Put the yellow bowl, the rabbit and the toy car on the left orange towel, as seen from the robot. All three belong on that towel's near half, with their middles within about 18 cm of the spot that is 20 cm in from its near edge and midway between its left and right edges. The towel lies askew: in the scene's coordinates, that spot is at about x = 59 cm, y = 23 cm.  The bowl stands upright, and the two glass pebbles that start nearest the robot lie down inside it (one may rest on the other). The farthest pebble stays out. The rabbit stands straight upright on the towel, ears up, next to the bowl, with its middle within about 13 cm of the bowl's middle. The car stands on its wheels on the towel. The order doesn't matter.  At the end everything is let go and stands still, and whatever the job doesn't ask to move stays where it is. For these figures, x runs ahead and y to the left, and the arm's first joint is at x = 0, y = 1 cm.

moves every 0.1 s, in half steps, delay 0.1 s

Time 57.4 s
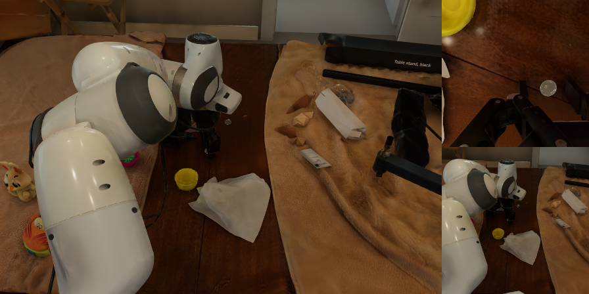C545 R488722468501600498464502593049e457605365

R500506511
R499506509504500500460
R500504504503500501460
R501502502500500500460
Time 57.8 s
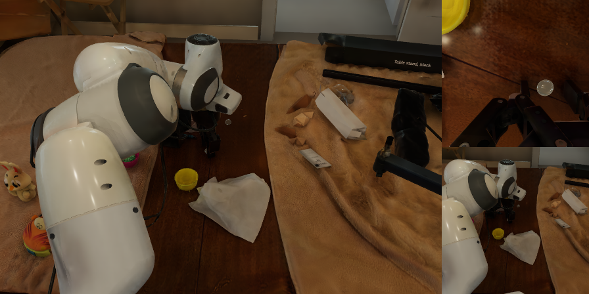C545 R488723469500600500464500593041e458605366

R500502500500500500464
R498504496500500500474
R498504496500500500482
R498504496500500500482
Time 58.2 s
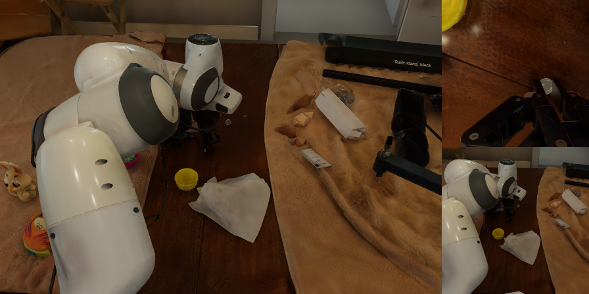C545 R488723470500600500464500593017e458605366

R498504496500500500482
R498504496
R498504496
R498504496
R498504496
R498476496
R498448496
R498448496
R498450496
R501458491
R503468486
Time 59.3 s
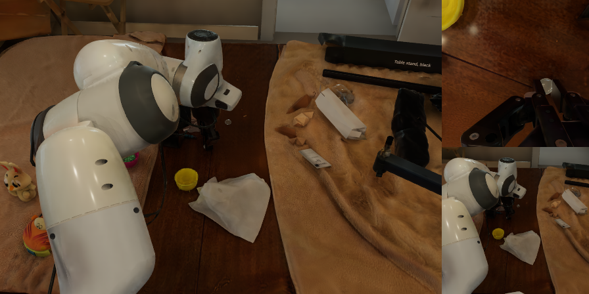C545 R487720471500600502464498593017e458604365

R504472483
R504474483
R504474483
R503480486
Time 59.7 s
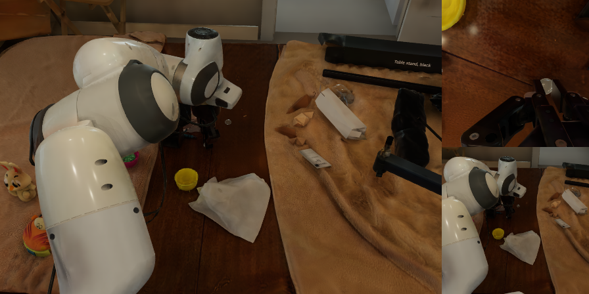C545 R487718471500600501464498593017e458603365

R501488491
R500496494
hold
R500506500
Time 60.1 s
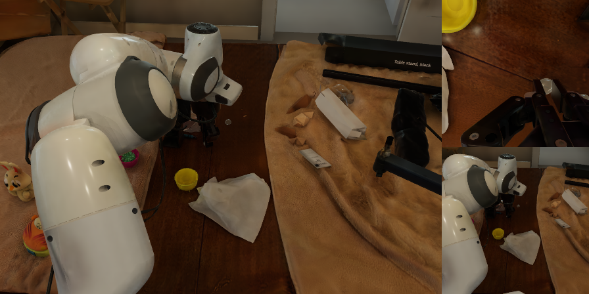C545 R487716469500600500464500593017e458601364

R502504504
R502502506
R502502506
R502502506
R502502506
R502502506
R502502506
R494482476
R485460448
R474452422
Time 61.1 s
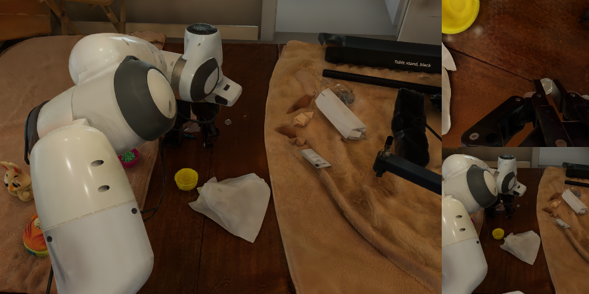C545 R488716468501600500464501593017e457600363

R462450403
R460458404
R460474398
R461486401
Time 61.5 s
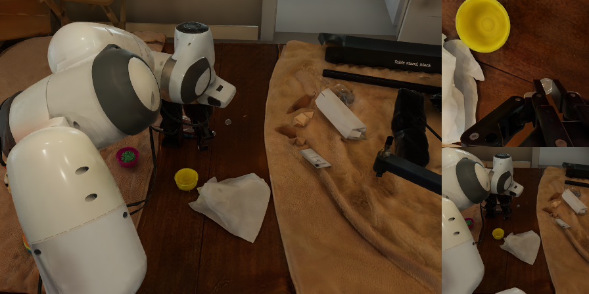C545 R484710459502600500464501593017e453591356

R465494406
R474496426
R478498438
R483498449
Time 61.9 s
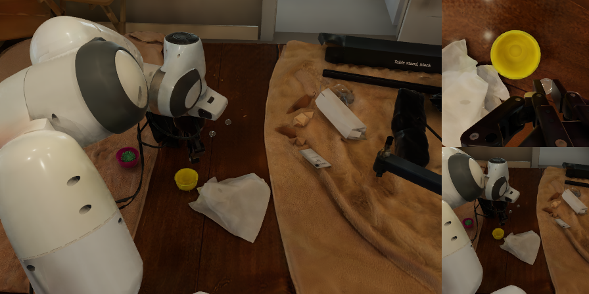C545 R479710448501600499464501593017e451584349

R485498454
R486498460
R488496466
R490496470
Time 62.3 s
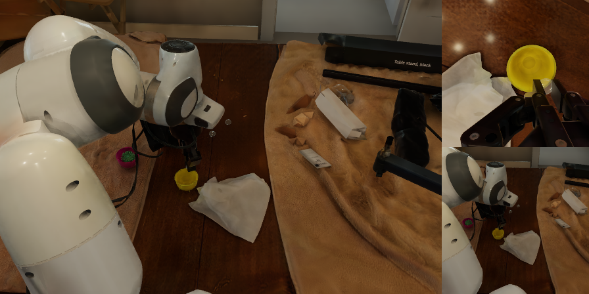C545 R477711442501600499464501593017e451581346

R491496473
R491496473
R490496476
R492494482
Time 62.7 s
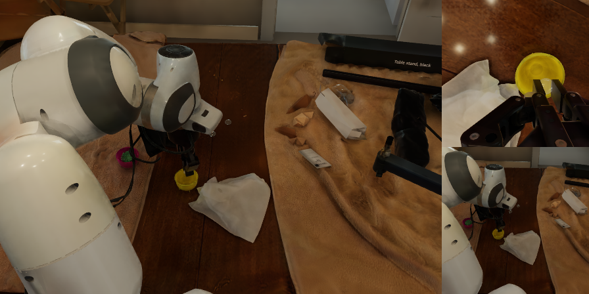C545 R476712439501600499464501593017e451580345

R495492487
R496490491
R499490492
R498492494
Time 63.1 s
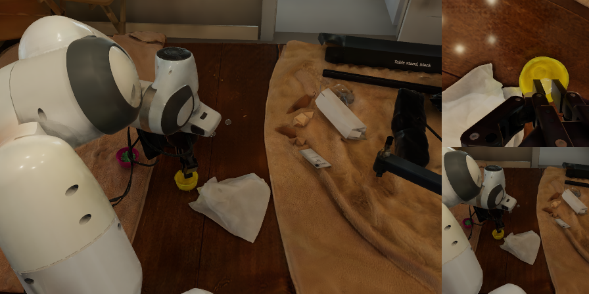C545 R475712438501600499464501593017e451579344

R498494494
R499496498
hold
hold
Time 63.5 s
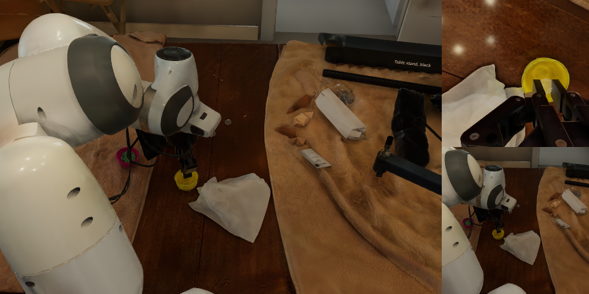C545 R475711437500600500464500593017e451577343

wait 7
R497514503
R494524507
R494534507
R494542507
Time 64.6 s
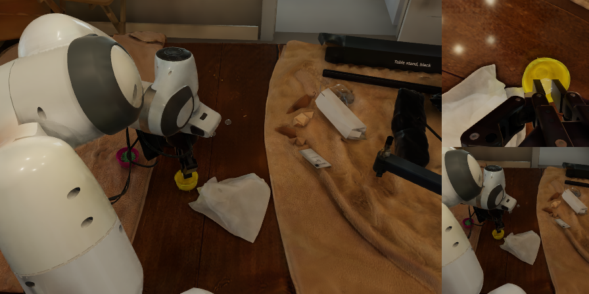C545 R475711437501600500464500593017e451578343

R494536507
R495526509
R496516510500502504514
R496510510500502504507
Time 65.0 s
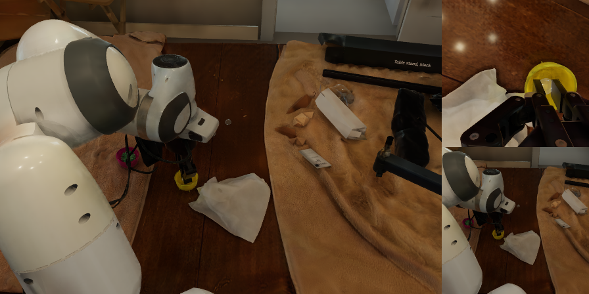C545 R475715436503600500463501593017e450579344

R495508513500502506507
R496508510
R499506509
R500504504
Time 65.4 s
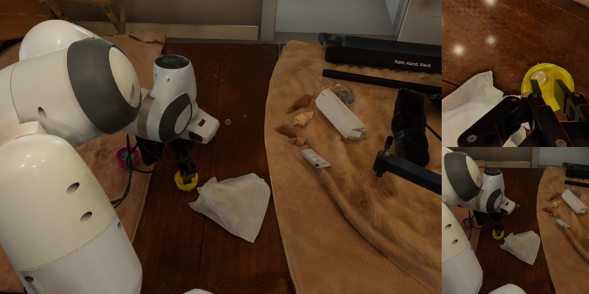C545 R475716437501600500465500594024e450580345

hold
hold
R497500497
R498498496
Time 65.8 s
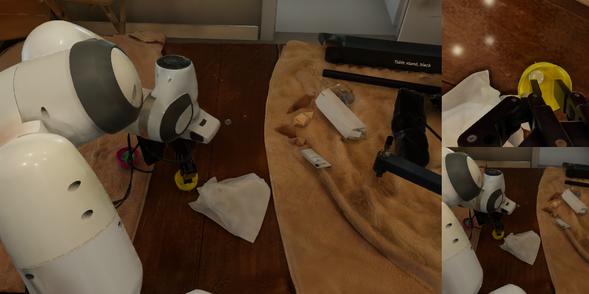C545 R475716438500600500465500594024e450581346

hold
R512466514
R526434532
R540432555499500498526
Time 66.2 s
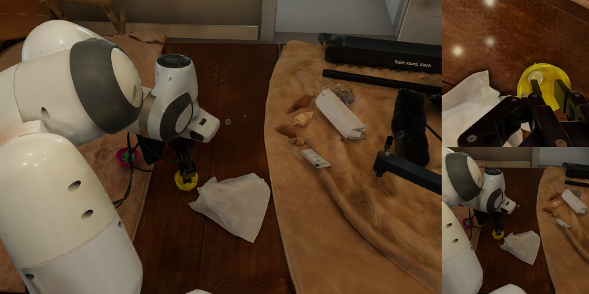C545 R475715439500600500464500593024e451581346

R553440569501500497526
R553458569499500498522
R553476575498498496512
R549492581498498494500
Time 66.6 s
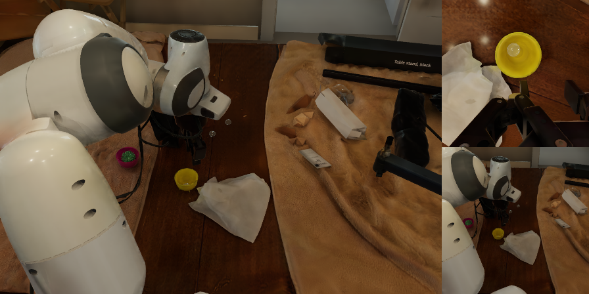C545 R480706448497600501465498594048e454582348

R542500584497498493500
R533514590497498493500
R527522597497498493500
R524526594498500494500
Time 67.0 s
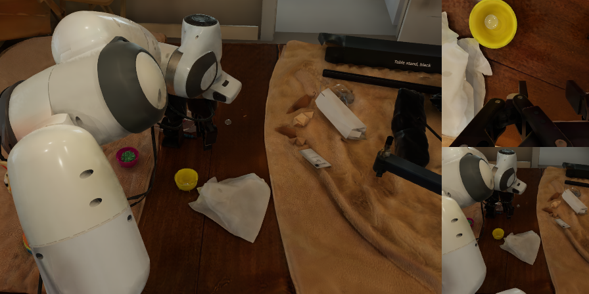C545 R486704460498600501464499593050e457588355

R520530600
R517530599
R511528595500504496500
R506524578500506496500
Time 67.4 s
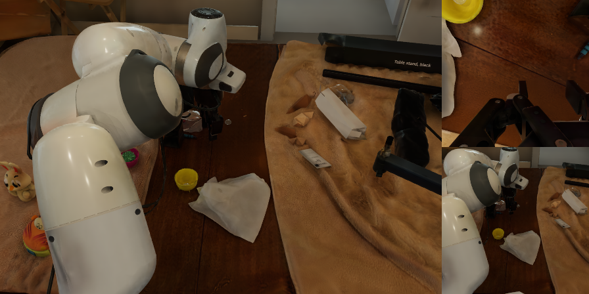C545 R489708472498600500462500592050e460599363

R503528564500506496500
R500528552500506496500
R499528544500506496500
R498526538501506497500
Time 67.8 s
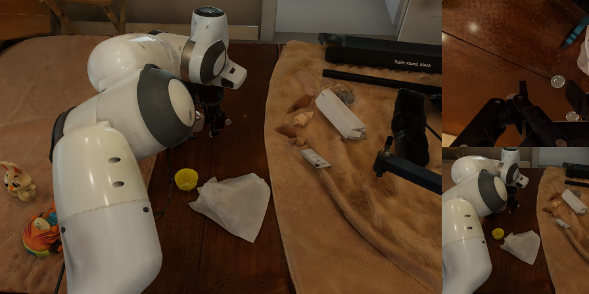C545 R490712479499600500462500592050e464609368

R499522533501506497500
R499516529501506497500
R498514527501508497500
R497512525501508497500
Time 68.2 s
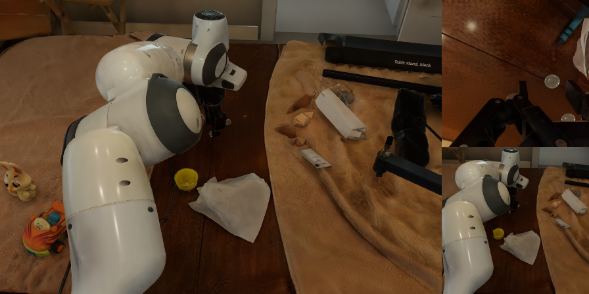C545 R491715483499600500461500592050e466614370

R497514525501508497500
R496510521501506497500
R496506517501506497500
R496502512501506497500
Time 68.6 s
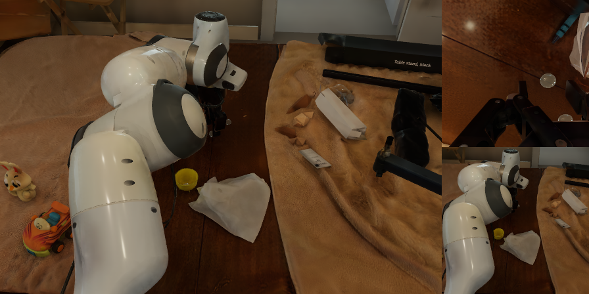C545 R491717485499600500461500592050e467618371

R495498509501508497500
R495498509499508498500
R494498507499508498500
R496498506499506498500
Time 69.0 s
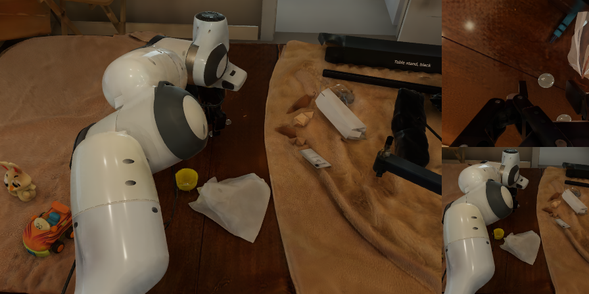C545 R490717485499600500462500593050e468619372

R500500504
hold
hold
R504500498
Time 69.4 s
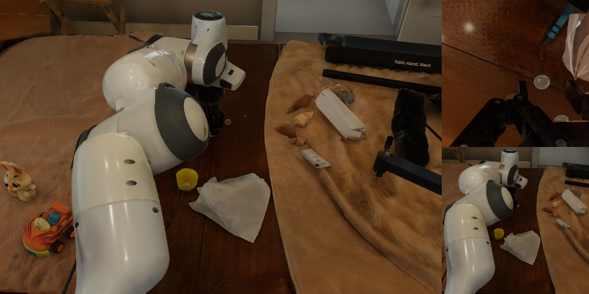C545 R490717486499600500465500594050e468620372

R504500498
hold
hold
hold
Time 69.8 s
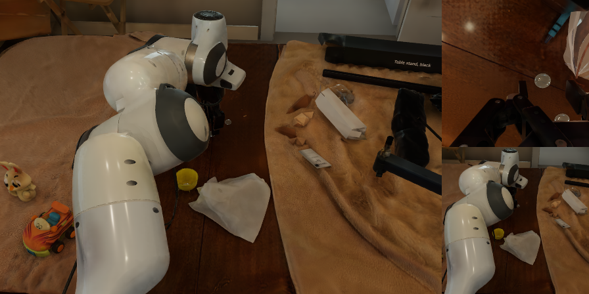C545 R490717486500600500465500593050e468620372

hold
R498512501
R500524504
R500530504
R502530506
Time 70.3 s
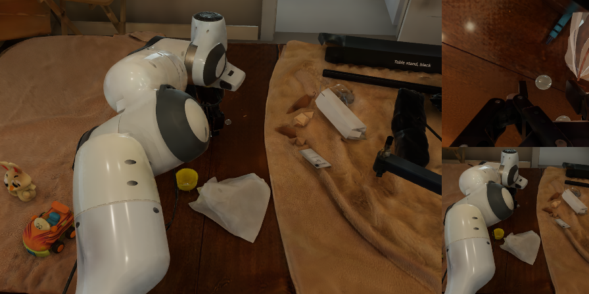C545 R490719486500600499464501593050e468621372

R502524506
R501518508
R499510509
R499508509
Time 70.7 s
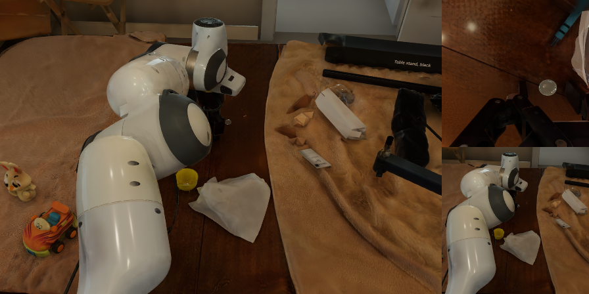C545 R490723486500600498464502593050e469624373

R499504509
R501502508
R501502508
R500502506
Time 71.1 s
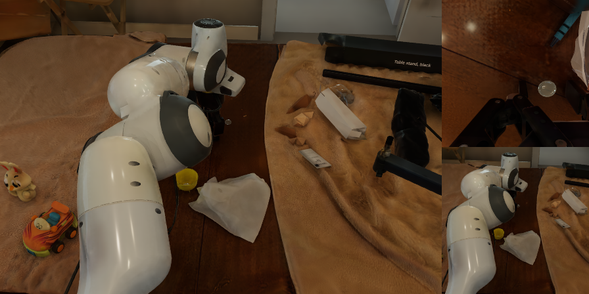C545 R490723486500600498464502593050e469624373

R500502506504500498460
R500502506504500498460
R499502503502500499460
R499502498500500500464
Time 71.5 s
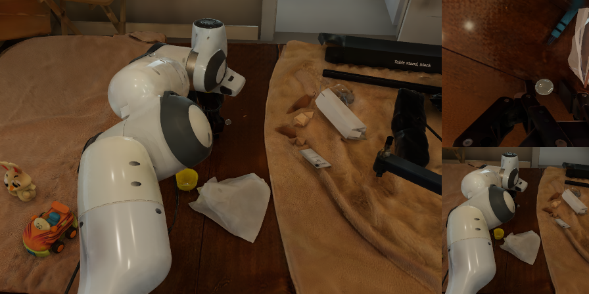C545 R490723487500600500464500593031e469625373

R498504496500500500474
R498504496500500500481
R498504496500500500481
R498504496500500500481
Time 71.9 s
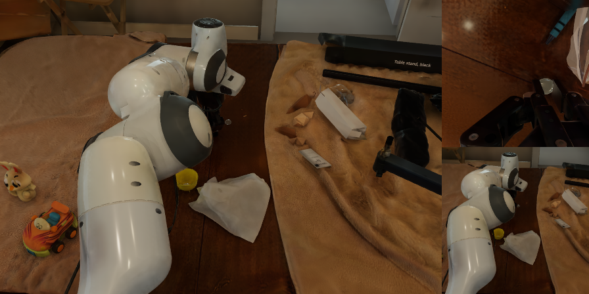C545 R490723487500600500464500593019e469624373

R498504496
R498504496
R498504496
R500504496
R498476496
R498448496
R500448496
R500452494
R501462491
R502470488
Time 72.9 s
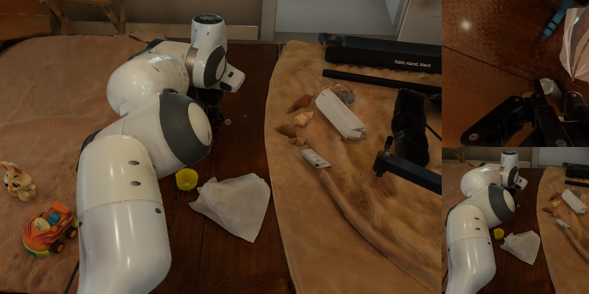C545 R490720488500600501464499593019e469623373

R502476488
R502476488
R502476488
R502480488
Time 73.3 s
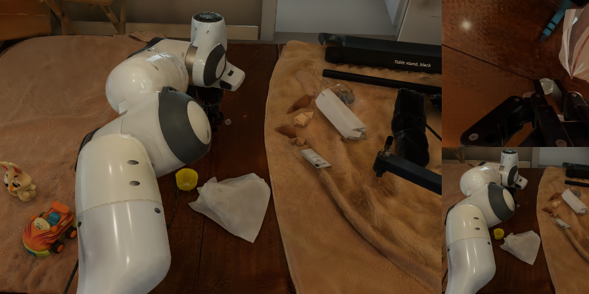C545 R490718488500600501464499593019e469622372

R501488493
R502496495
R502504499
R502506499
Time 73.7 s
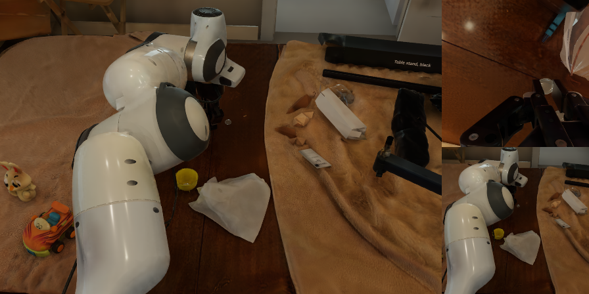C545 R490716486500600500465500594019e468620372

R501504502
R500504504
R500502504
R500502504
R500502504
R500502504
R502502504
R493494477502506499490
R484484450502516499490
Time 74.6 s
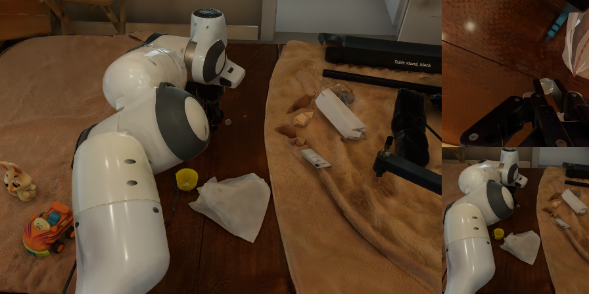C545 R490716486500600499465501594019e467619372

R476478432500520500490
R467468410501530502490
R464464398502536504490
R464464392502538506490
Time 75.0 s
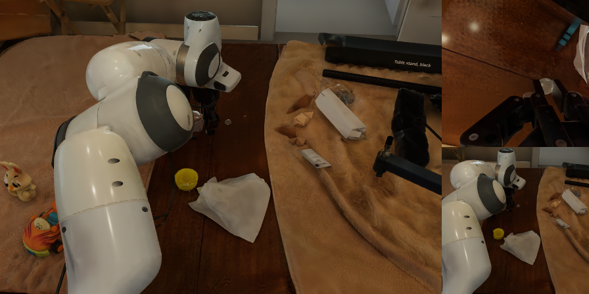C545 R488714480503600499471502596019e462611368

R462470384503540507490
R462472382503542507490
R462476384503542507490
R460482384503542507490
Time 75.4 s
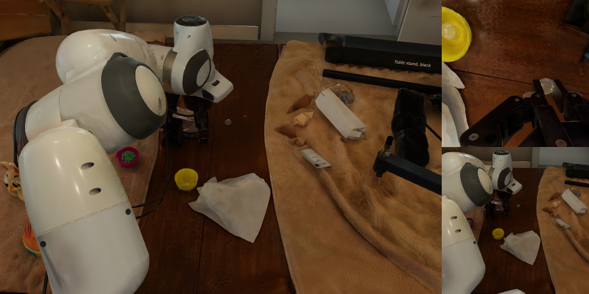C545 R484711466503600499487502599019e454598361

R460486389505542507490
R461490397505540507490
R468490418505532507490
R473494431505526507490
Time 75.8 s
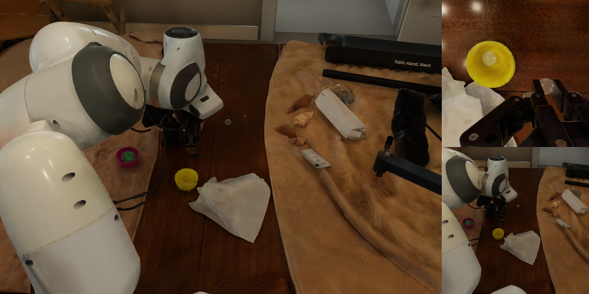C545 R480710452503600498503502600019e449588352

R479496444504522505490
R482498451504520505490
R483498459504518505490
R482496468506516504490
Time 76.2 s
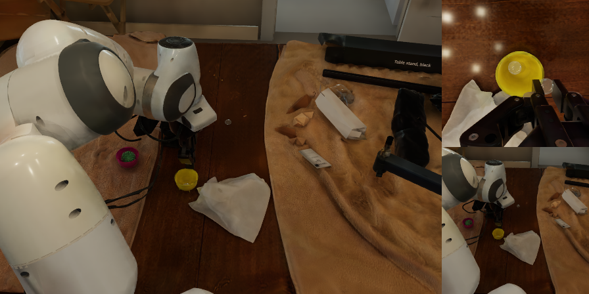C545 R477711444503600497511502599019e448584347

R485494474506514504490
R486494478506512504490
R487494479507512506490
R487494479507512506490
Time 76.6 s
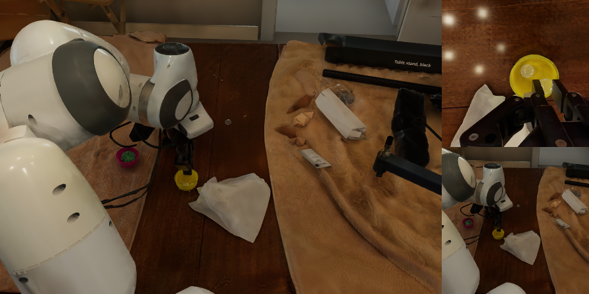C545 R476711440503600498514502599019e447582345

R487494484504512505490
R489492489504512505490
R490490496506510504490
R491490499506510504490
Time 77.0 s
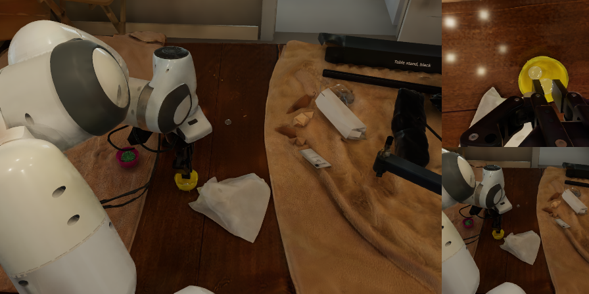C545 R475712438502600498515502599019e447581344

R491490499506508504490
R492490501506508504490
R494490500503506503490
R496494500
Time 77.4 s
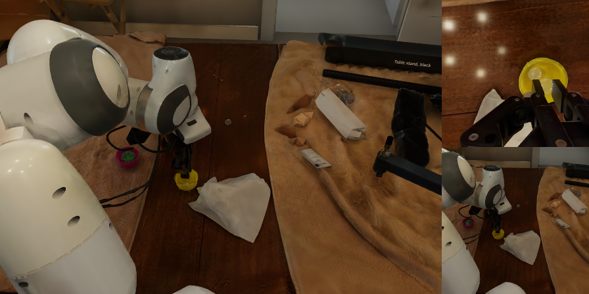C545 R475711438501600499518501598019e447580343

R497496499
hold
hold
hold
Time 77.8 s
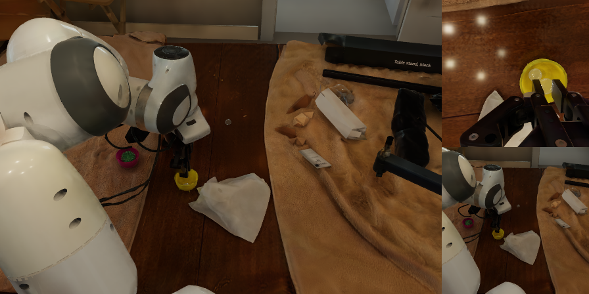C545 R474710437500600500519500598019e448579343

hold
R501512502
R502524504
R502532504
R502540504
R502536506
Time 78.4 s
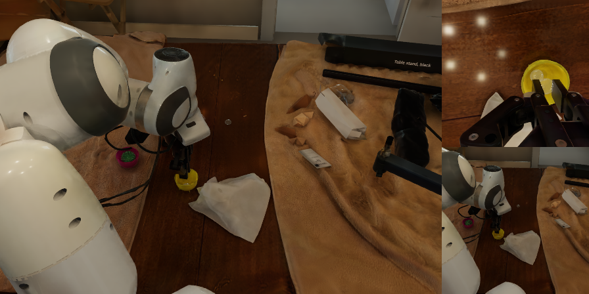C545 R474712437500600500520500598019e447579343

R505530507
R506522508
R506516510501496502514
R505512511501496502506
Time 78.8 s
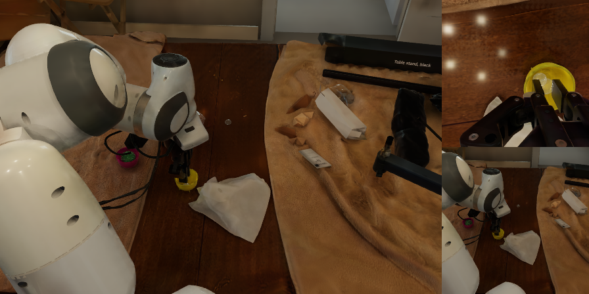C545 R474714437501600500521500598019e446581344

R504512509501496502506
R506512508
R503508507
R501504508
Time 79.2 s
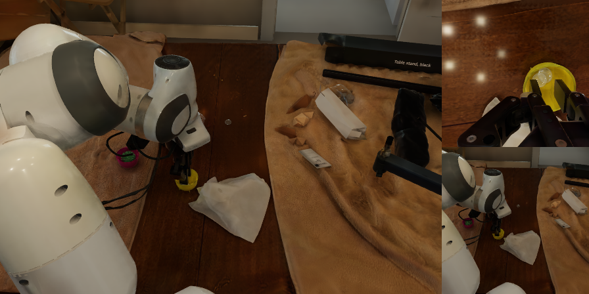C545 R474715437500600500520500598025e447581344

R499502507
R498500505
hold
hold
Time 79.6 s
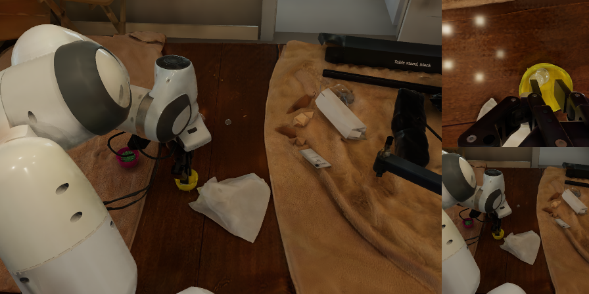C545 R474716438500600501519499598025e447582345

hold
R501488497
R501476497
R501472497498500501540
R500470494498500501540
